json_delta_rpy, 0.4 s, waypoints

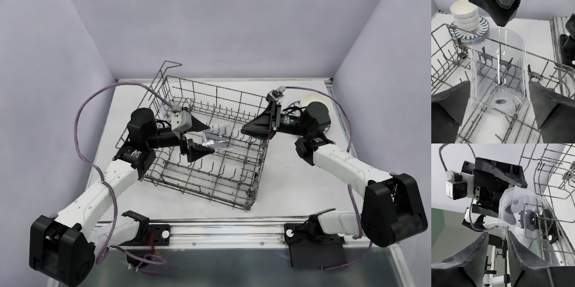R 259 -50 309, 18 98 6, 20 2 -98, 26. L 239 62 279, 17 -98 -7, -99 -17 -1, 73. Camera -111 43 856, 50 0 -87, -1 -100 0

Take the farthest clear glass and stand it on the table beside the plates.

{"right": {"position": {"x": -3.0, "y": 50.2, "z": -4.9}, "rotation": {"roll": -0.5, "pitch": 1.7, "yaw": 3.8}}, "left": {"position": {"x": 1.9, "y": 0.0, "z": -2.6}, "rotation": {"roll": 0.3, "pitch": 0.4, "yaw": 0.5}, "grip": 0.37}}
